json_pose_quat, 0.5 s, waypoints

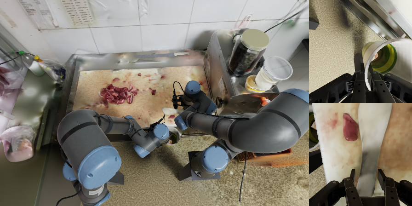R 339 -263 14, 0 -1 -100, 100 -3 0, 47. L 161 -114 -42, 9 -10 -99, 64 -75 13, 8. Camera -125 -44 1058, 46 -2 -89, -5 -100 -1
{"right": {"position": [0.339, -0.263, 0.014], "rotation": [0.002, 0.718, 0.696, -0.003], "gripper": 0.047}, "left": {"position": [0.161, -0.114, -0.042], "rotation": [0.062, 0.936, 0.345, 0.024], "gripper": 0.008}}

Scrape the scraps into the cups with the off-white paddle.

{"right": {"position": [0.332, -0.262, 0.013], "rotation": [0.002, 0.718, 0.696, -0.005]}, "left": {"position": [0.161, -0.115, -0.042], "rotation": [0.060, 0.934, 0.351, 0.024], "gripper": 0.000}}
